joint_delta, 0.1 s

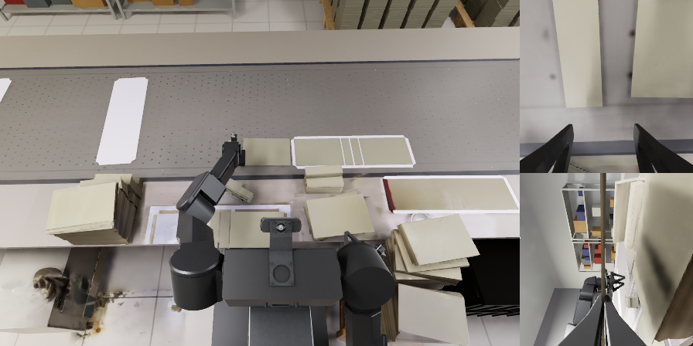R joints 40 7 -20 -110 -109 17 34, 224 -278 131, 95 30 1, 1 1 -100, 2. L joints 50 -11 -49 47 45 24 -72, 593 163 43, 18 0 -98, 0 -100 0, 52. Camera -159 43 1249, 50 0 -86, 0 -100 -1

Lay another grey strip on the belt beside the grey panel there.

R500500500500500500500498 L487463505594484534508501
